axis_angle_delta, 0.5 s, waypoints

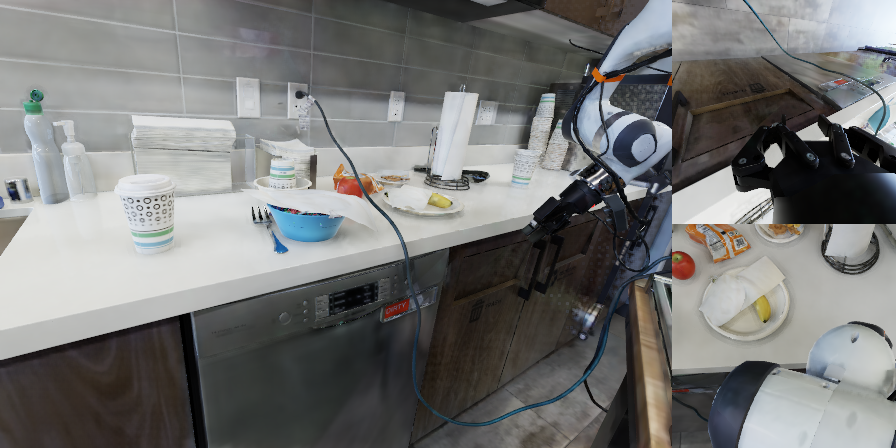R 331 -205 -21, 51 35 -79, 22 83 51, 59. Camera 236 720 273, 58 -73 -36, -76 -64 7

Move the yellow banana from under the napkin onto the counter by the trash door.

position: 7.5 1.7 9.4; rotation: -0.63 0.58 0.52 18.4; gripper: 5.9
